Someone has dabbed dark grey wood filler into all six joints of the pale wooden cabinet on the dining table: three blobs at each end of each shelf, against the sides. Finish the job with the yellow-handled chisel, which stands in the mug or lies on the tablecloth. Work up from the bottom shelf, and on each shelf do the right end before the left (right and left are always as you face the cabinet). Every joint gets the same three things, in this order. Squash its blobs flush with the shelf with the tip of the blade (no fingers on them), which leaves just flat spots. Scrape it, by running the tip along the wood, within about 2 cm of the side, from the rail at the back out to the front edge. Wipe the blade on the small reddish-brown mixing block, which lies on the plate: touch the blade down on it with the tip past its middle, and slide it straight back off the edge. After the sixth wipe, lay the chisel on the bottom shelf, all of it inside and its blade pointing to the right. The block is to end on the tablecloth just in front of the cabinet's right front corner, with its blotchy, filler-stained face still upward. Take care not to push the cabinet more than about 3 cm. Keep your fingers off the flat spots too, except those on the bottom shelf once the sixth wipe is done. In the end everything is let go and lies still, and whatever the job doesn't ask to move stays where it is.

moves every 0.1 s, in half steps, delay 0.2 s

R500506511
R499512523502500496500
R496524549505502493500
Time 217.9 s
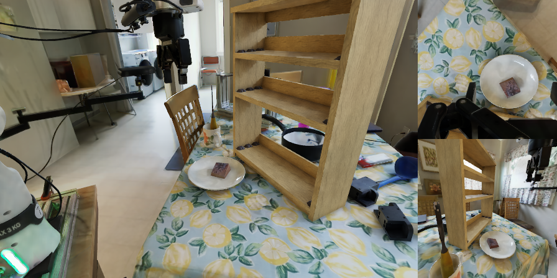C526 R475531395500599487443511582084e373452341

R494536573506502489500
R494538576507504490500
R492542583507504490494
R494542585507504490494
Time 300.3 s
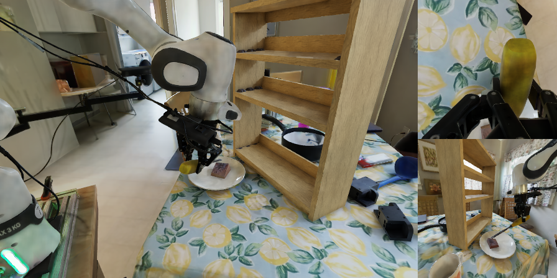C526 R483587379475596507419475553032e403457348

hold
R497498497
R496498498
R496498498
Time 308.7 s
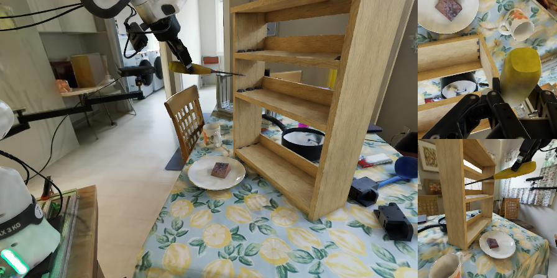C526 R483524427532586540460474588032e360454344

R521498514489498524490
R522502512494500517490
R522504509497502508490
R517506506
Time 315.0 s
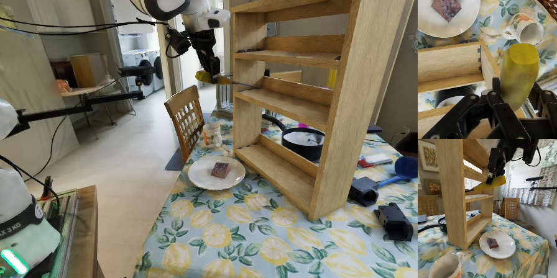C526 R502536439517593533461475589032e392454352

R510500507
R496496501
R486494499
R465494489
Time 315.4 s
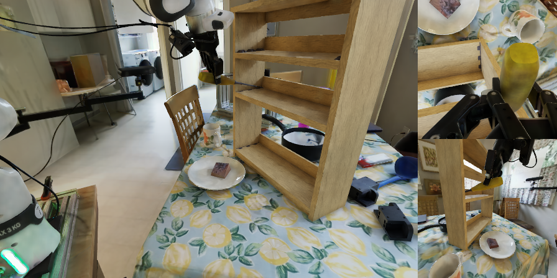C526 R504536440517593534461475589032e394455353

R444494481
R422496471
R408496465
R401498460
R398498457
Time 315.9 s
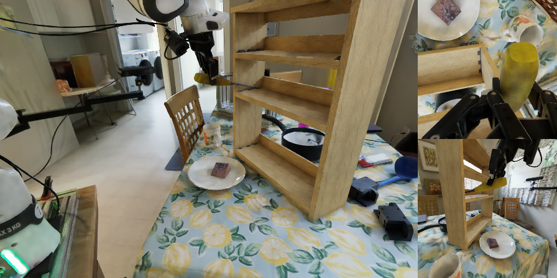C526 R499537438516593533462475589032e390454352

R400500453
R403500453
R403500451
R403498451
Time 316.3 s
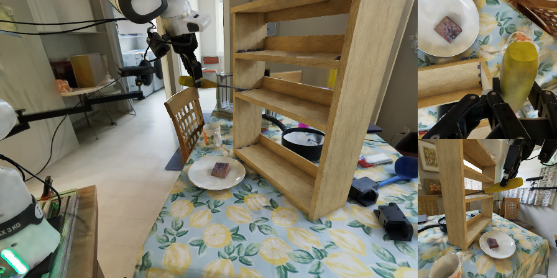C526 R486538433516593532462475589032e377453349

R399496449
R397494448
R421490458
R430502447504492502490
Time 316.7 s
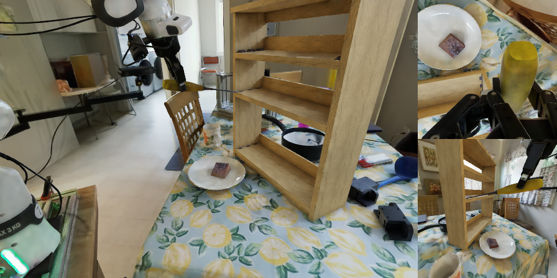C526 R475539429517593532463476590032e365453346

R435514438503486503490
R446520441503486506490
R467530435501482507490
R486536434501476507490
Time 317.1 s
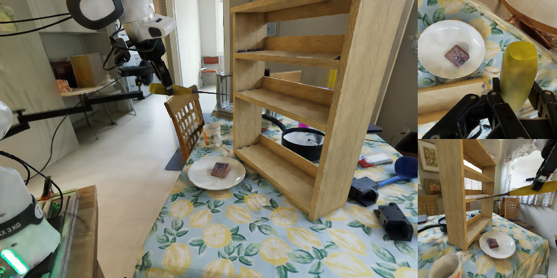C526 R465540421517593531460477589032e353456341

R500542432500472508490
R510548431501470510490
R517552433498470510490
R524556434497468511490
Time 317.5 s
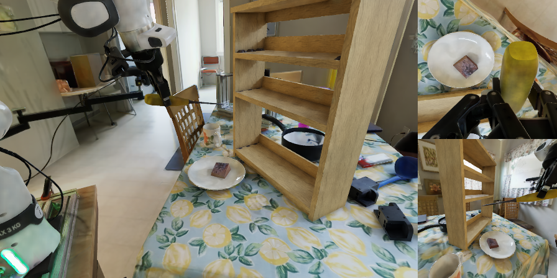C526 R464545411513594531454478586032e351457339

R528558433494468511490
R533560432494468511490
R535558435494468511490
R539556437495468513490
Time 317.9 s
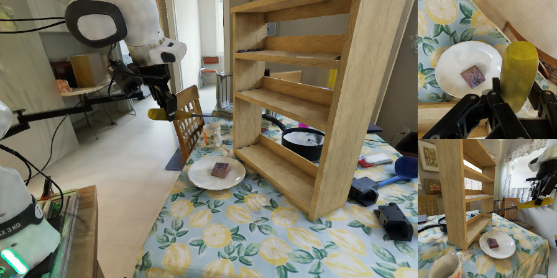C526 R467554401506595530443478579032e357455338

R544554438495466513490
R548552440495468513490
R551556443495468513490
R553560446494468511490
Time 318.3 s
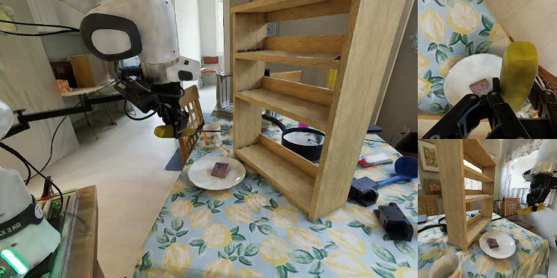C526 R472564389497596527432479571032e369453340

R550560451494468511490
R544562465497474511490
R538556479498480510490
R533550489498484507490
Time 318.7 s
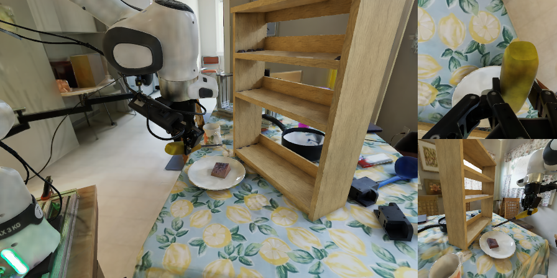C526 R478574381491597523424478561032e382452342

R529540493498486504490
R528532496499490501490
R524526497500492500490
R523522498500494500490
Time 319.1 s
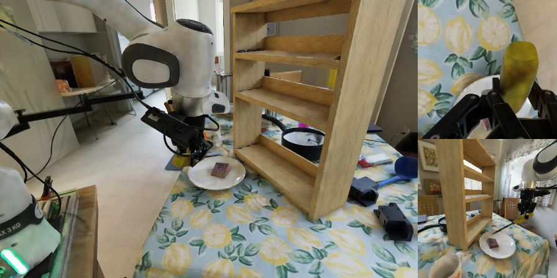C526 R480581379485597521421476557032e391453344

R520518501
R518518502
R518518502
R517516504
